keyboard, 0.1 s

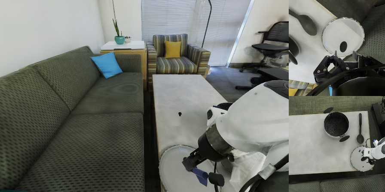R 170 416 224, -14 96 24, -86 0 -52, 67. Camera 521, 0 54 84, 100 1 0

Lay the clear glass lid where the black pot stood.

> f8 x1
